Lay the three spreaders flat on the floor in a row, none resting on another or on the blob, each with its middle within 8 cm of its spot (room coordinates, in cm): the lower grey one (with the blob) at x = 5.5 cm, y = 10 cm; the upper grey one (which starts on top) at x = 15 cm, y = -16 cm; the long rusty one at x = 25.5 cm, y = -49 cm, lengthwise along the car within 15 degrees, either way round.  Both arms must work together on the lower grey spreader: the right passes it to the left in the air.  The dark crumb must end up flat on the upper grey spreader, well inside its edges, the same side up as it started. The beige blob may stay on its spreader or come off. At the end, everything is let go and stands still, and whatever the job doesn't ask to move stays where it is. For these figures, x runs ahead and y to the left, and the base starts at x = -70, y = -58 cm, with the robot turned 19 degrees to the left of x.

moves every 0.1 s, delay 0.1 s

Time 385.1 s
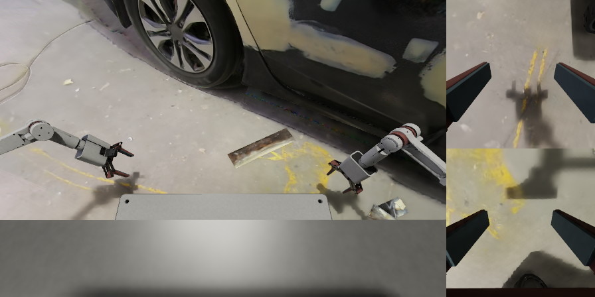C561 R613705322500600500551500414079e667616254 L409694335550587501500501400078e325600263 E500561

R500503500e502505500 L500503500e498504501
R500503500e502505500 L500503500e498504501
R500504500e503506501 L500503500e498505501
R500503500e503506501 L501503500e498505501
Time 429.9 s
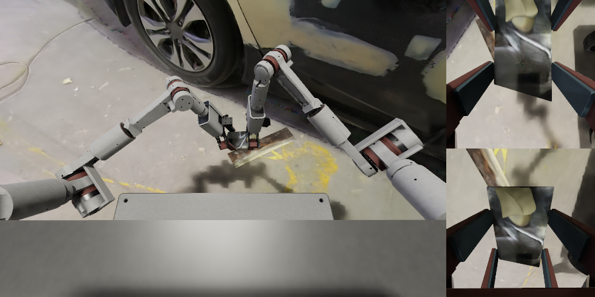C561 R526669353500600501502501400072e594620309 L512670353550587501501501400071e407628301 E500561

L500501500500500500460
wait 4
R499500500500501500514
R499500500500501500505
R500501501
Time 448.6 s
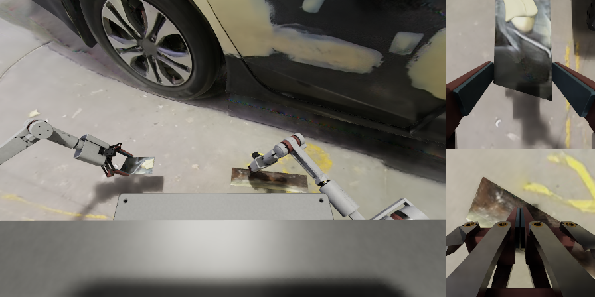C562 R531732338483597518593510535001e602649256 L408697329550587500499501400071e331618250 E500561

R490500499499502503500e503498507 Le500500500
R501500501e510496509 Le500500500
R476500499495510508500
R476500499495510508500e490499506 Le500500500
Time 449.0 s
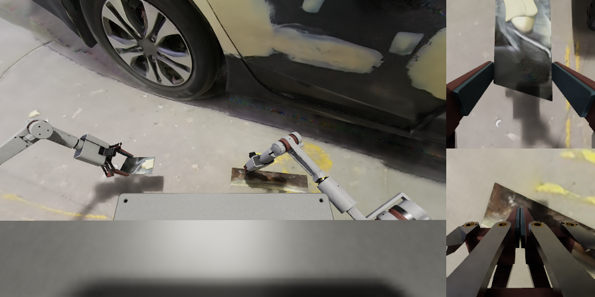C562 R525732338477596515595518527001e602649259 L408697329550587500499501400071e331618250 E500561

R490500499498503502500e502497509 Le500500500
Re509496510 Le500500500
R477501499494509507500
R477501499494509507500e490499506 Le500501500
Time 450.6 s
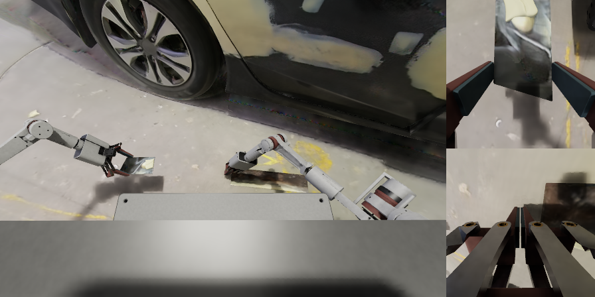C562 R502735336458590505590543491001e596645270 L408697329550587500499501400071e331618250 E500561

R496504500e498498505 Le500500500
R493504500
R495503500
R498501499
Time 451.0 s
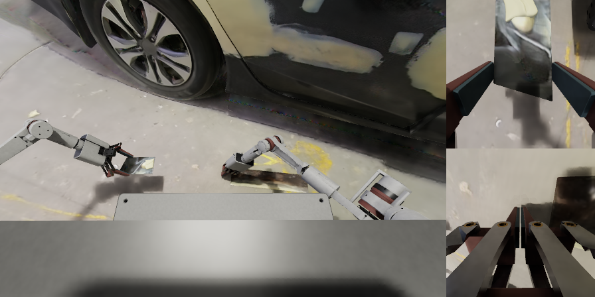C562 R498737336457590505590543490001e594644271 L408697329550587500499501400071e331618250 E500561

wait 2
R501502500
R502503500
R502502500
R502502499
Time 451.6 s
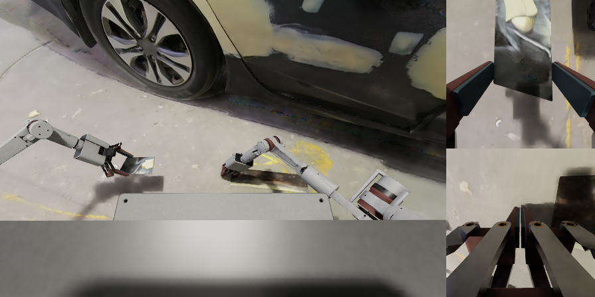C562 R499737336457590505590543490001e594644271 L408697329550587500499501400071e331618250 E500561

R503502499
R502502499
R502503499
R503503499
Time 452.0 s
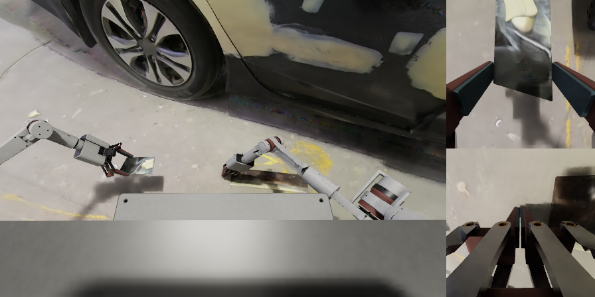C562 R499738336457590505590543490001e594644271 L408697329550587500499501400071e331618250 E500561

R502502499
R502502499
R503502499
R503502499
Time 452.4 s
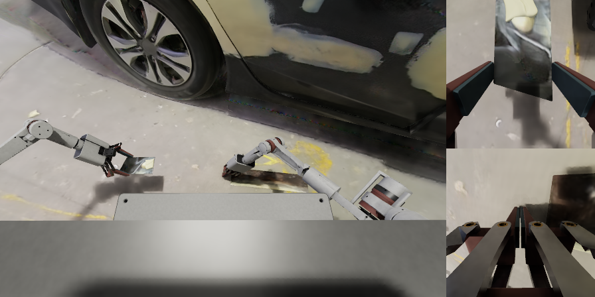C562 R501739336457590505590543490001e595645270 L408697329550587500499501400071e331618250 E500561

R503502500e498502496
R502503500e498502496
R501502500
R502502500
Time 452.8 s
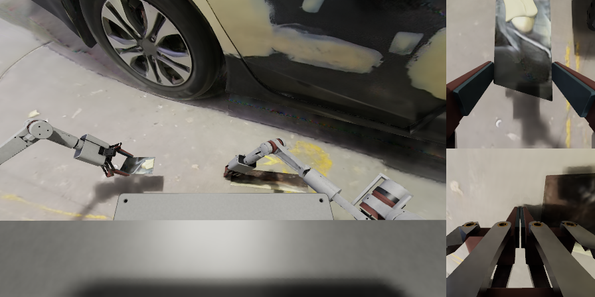C562 R502740336457590505590543490001e595645269 L408697329550587500499501400071e331618250 E500561

R503503500
R502502500
R502502500
R503503500
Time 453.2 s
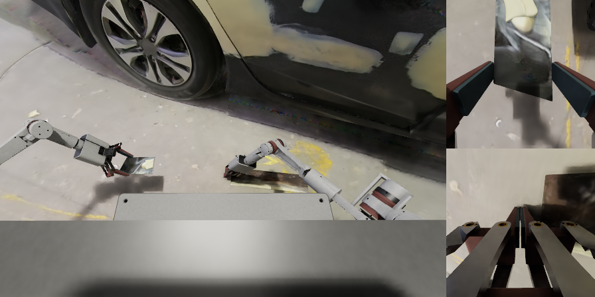C562 R502740335457590505590543490001e595645269 L408697329550587500499501400071e331618250 E500561

R502503500
R500500500
hold
hold
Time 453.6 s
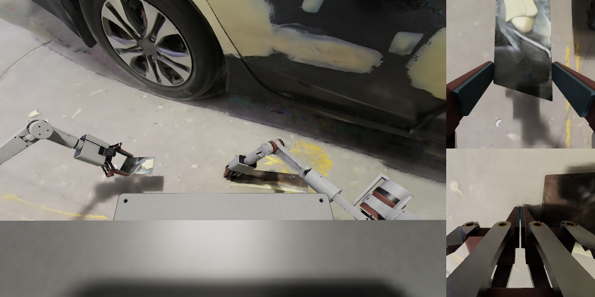C562 R502740336457590505589544490001e595645269 L408697329550587500499501400071e331618250 E500561

hold
R504501501
R507502501
R514501501
R518501502
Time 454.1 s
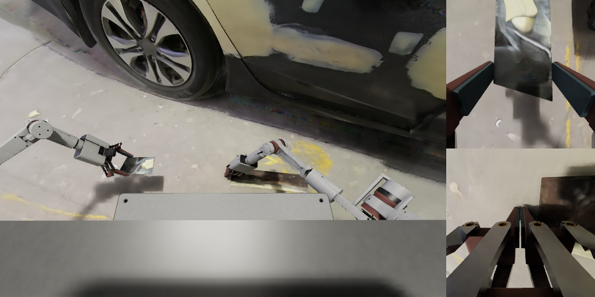C562 R505740336456590505589544490001e597645269 L408697329550587500499501400071e331618250 E500561

R521501502
R521501502500501500500
R522501502
R521501502500502500500
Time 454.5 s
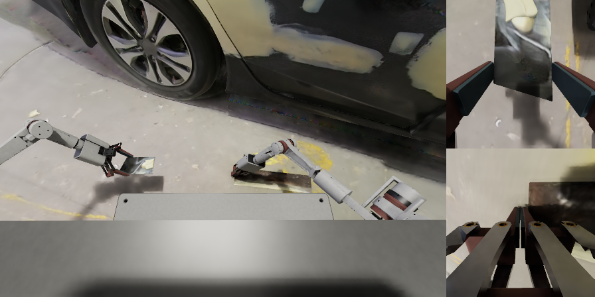C562 R513740337456590506589544490001e603645267 L408697329550587500499501400071e331618250 E500561

R521501502
R521501501
R521501501500501500500
R521501501
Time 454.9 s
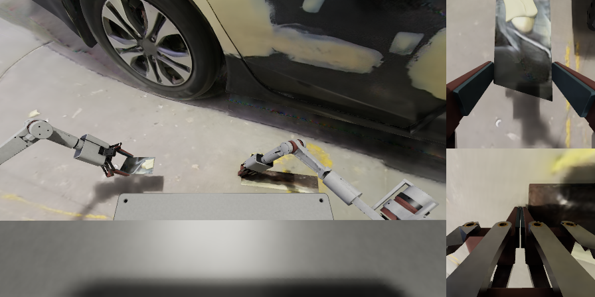C562 R521740338456590507589544488001e609645265 L408697329550587500499501400071e331618250 E500561

R521501501500501500500
R521501501500502499500
R520501501
R520501501
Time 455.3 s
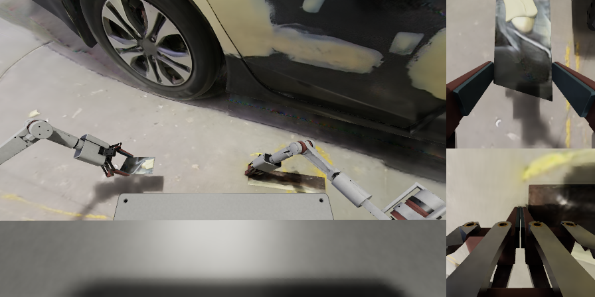C562 R529740338457590508589544486001e614645263 L408697329550587500499501400071e331618250 E500561

R520501501500501500500
R520501501
R519501501
R519501501500501500500
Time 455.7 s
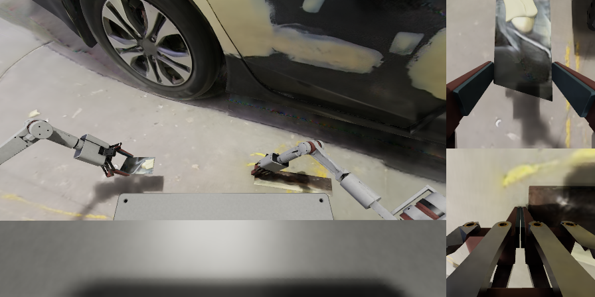C562 R537740338457590508589544485001e619644261 L408697329550587500499501400071e331618250 E500561

R519501501
R519501500500502500500
R519500501
R519501500
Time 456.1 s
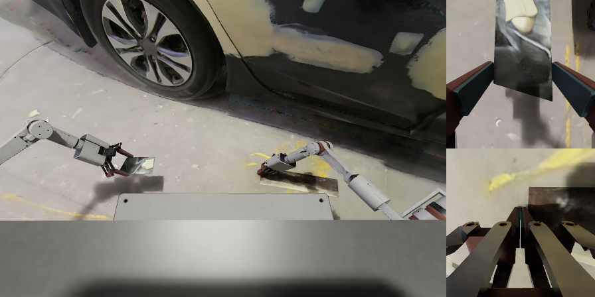C562 R544740339457590509588544484001e623644259 L408697329550587500499501400071e331618250 E500561

R519501500
R518501500500501500500
R518500501
R518501500500501499500
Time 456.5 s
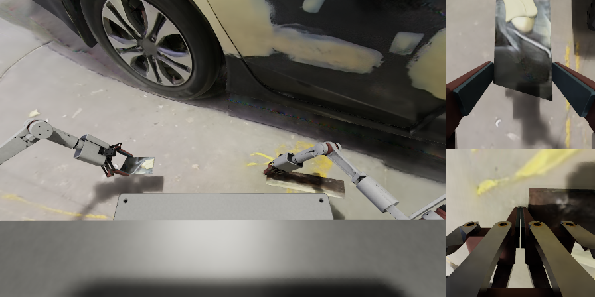C562 R552740339457590509588544483001e627643257 L408697329550587500499501400071e331618250 E500561

R518501500
R517501500500501500500
R517501500
R517501499500501500500
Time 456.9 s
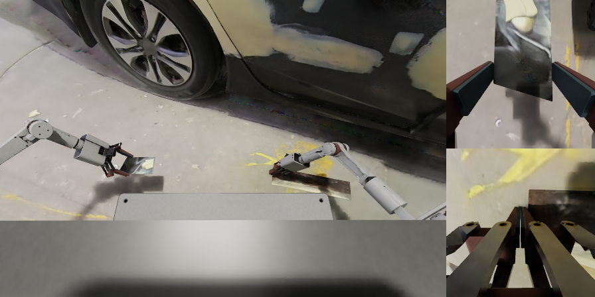C562 R558740339457590510588544482001e631642256 L408697329550587500499501400071e331618250 E500561

R517500499
R517501500500501500500
R517501500
R516501500500501499500
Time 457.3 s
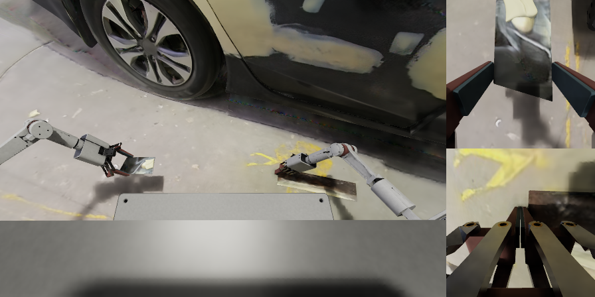C562 R564740339457590511587544481001e634641254 L408697329550587500499501400071e331618250 E500561

R516501499
R516501499500501500500
R516501500
R516501499
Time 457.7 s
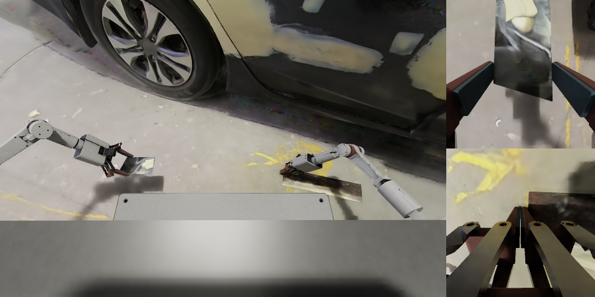C562 R571740339457590511587544479001e637640252 L408697329550587500499501400071e331618250 E500561

R516500499499501500500
R515501499
R515501500
R515500500500501499500
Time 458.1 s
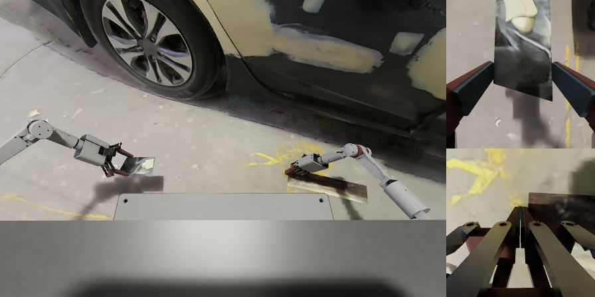C562 R577740338457590511587544478001e639639251 L408697329550587500499501400071e331618250 E500561

R515501499
R515501499500501500500
R509501499
R504501500
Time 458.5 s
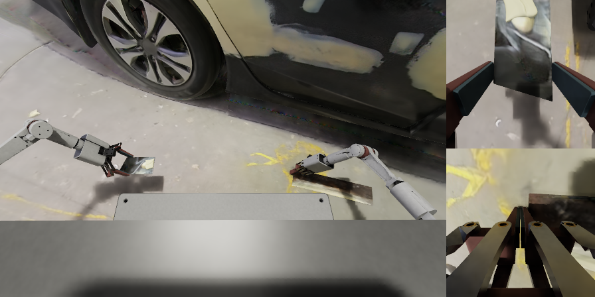C562 R582740338458590511587544477001e641638250 L408697329550587500499501400071e331618250 E500561

hold
hold
R506501499
R512501498501500499500
R514500499
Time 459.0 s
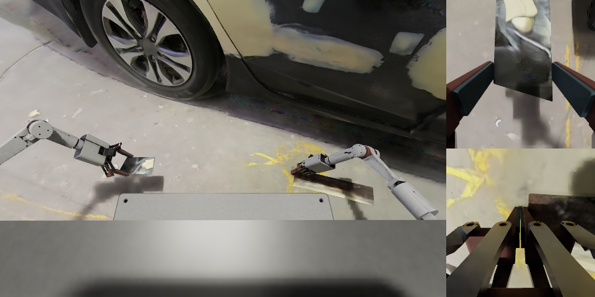C562 R583740338458590512587544477001e642638250 L408697329550587500499501400071e331618250 E500561

R514501498
R514501499500501500500
R514500499
R514501499
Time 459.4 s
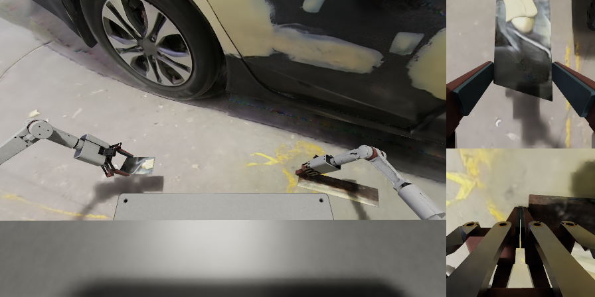C562 R590740337458590513587544477001e644637248 L408697329550587500499501400071e331618250 E500561

R513501499500501500500
R513500499
R514501499
R513501499500501500500
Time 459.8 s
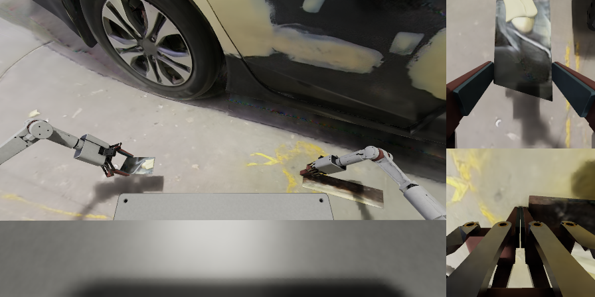C562 R595740337458590513587544476001e646636247 L408697329550587500499501400071e331618250 E500561

R512501499
R513501498
R513500499500501500500
R513501499
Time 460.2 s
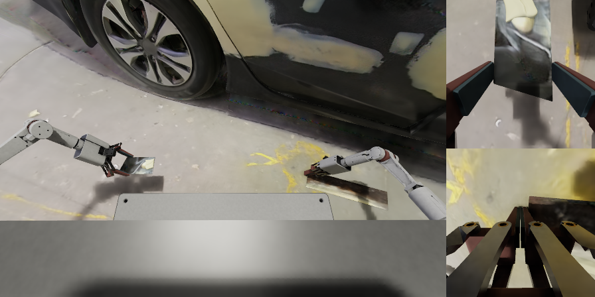C562 R600740337458590514586544475001e648635246 L408697329550587500499501400071e331618250 E500561

R512501499
R512500499500501499500
R513500498
R512501498
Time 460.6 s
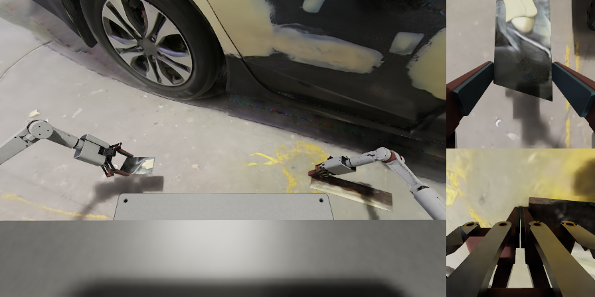C562 R604740336459590514586543474001e649634245 L408697329550587500499501400071e331618250 E500561

R512501499
R512500499500501500500
R512500499
R512501499
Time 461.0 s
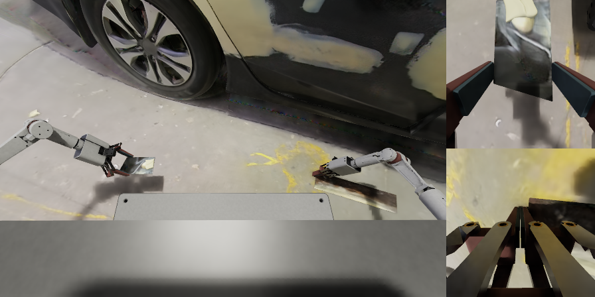C562 R609740336459590514586544473001e651633244 L408697329550587500499501400071e331618250 E500561

R511501499
R511500499500501500500
R511500499
R511501498
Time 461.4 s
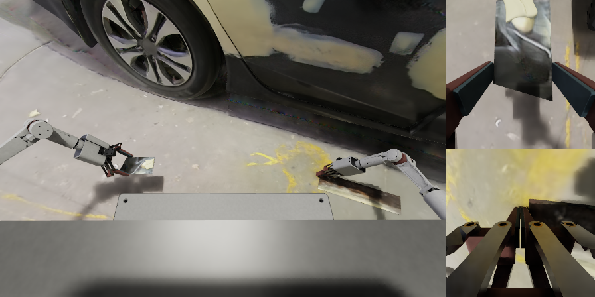C562 R613740335459590515586544473001e652632243 L408697329550587500499501400071e331618250 E500561

R512501498
R512500499500501500500
R511500499
R511501498
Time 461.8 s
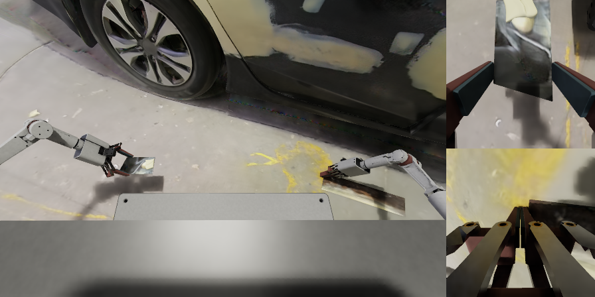C562 R618740335459590515585544472001e653632243 L408697329550587500499501400071e331618250 E500561

R511501498
R511500499499501500500
R511500499
R511501499
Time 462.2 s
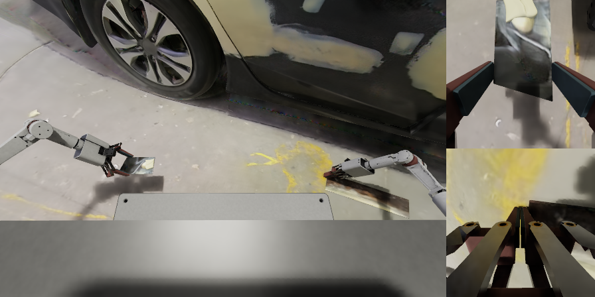C562 R622740334459590514585544471001e654631243 L408697329550587500499501400071e331618250 E500561

R511501499
R511500498500501500500
R511500498
R511501498
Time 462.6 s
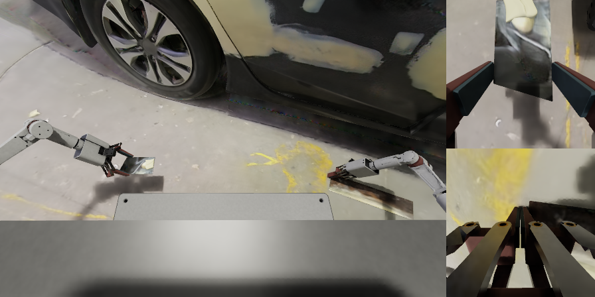C562 R627740333459590515585544470001e655630242 L408697329550587500499501400071e331618250 E500561

R511500499500501499500
R511500499
R511500498
R505497499
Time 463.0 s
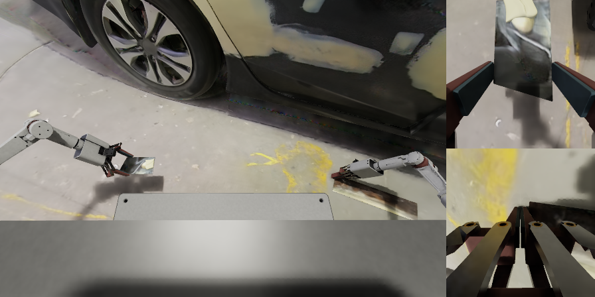C562 R631740333460590515585543470001e656629242 L408697329550587500499501400071e331618250 E500561

R500494500
R496487501
R495482501
R497488501
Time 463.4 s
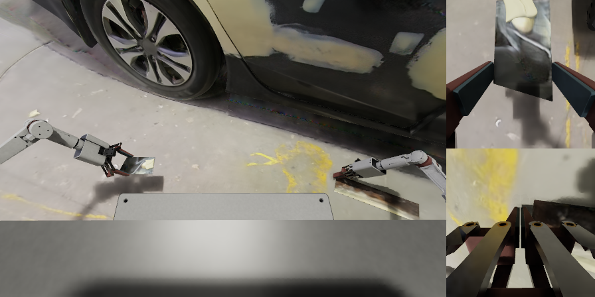C562 R630736333460590515585543469001e658628241 L408697329550587500499501400071e331618250 E500561

R500497500
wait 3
B505499495
B510497490
B515496487
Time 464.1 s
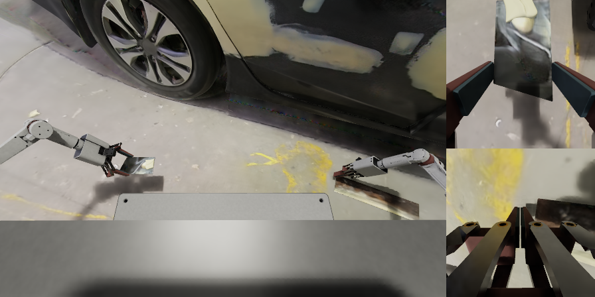C562 R631735332460590515585543469001e659627240 L409697330550587500499501400071e332618252 E500561

B518495484
B519495483
B519495482
B518495482
